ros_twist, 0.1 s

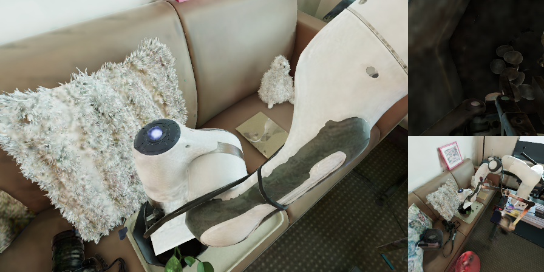R 569 270 96, -4 2 -100, 25 97 1, 23. Camera 381 338 697, 49 -39 -78, -60 -80 2

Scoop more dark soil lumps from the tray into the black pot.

twist: {linear: {x: 0.000, y: 0.000, z: 0.000}, angular: {x: 0.00, y: 0.00, z: 0.00}}
gripper: {position: 0.000}
